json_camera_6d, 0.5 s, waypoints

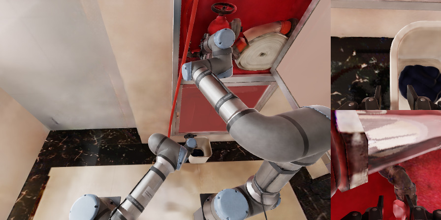R 203 -353 930, -11 -22 97, -10 97 21, 33. L 219 350 1485, 7 34 94, 100 -7 -5, 40. Camera 1570, -2 -62 -79
{"right": {"position": [0.203, -0.353, 0.930], "rotation": [0.989, 0.076, 0.129, -0.102, 0.972, 0.213], "gripper": 0.033}, "left": {"position": [0.219, 0.350, 1.485], "rotation": [-0.054, -0.937, 0.346, 0.996, -0.074, -0.045], "gripper": 0.040}}

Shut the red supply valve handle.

{"right": {"position": [0.203, -0.357, 0.931], "rotation": [0.989, 0.008, 0.145, -0.039, 0.976, 0.212], "gripper": 0.032}, "left": {"position": [0.219, 0.350, 1.485], "rotation": [-0.053, -0.937, 0.346, 0.996, -0.074, -0.046], "gripper": 0.040}}
